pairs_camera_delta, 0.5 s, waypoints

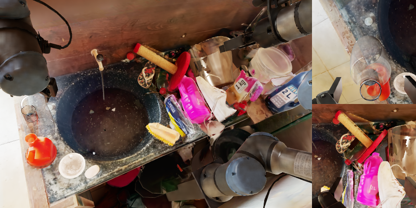R 241 -182 599, -38 1 92, 88 -29 37, 88. L -383 -20 571, -36 52 78, 93 18 31, 86. Camera 794, 20 -47 -86

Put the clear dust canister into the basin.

L: position x=-19 y=+28 z=+39 rotation rx=-0.1 ry=+0.7 rz=-0.1 grip=-1
